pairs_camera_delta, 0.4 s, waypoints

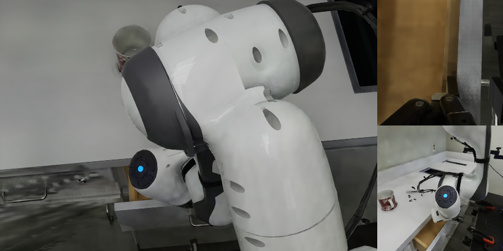R 88 168 1173, 49 27 83, 16 91 -39, 32. Camera 1058, 0 -47 -88

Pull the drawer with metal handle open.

position x=+7 y=+40 z=-22 rotation rx=-6.4 ry=+0.8 rz=+1.6 grip=+1
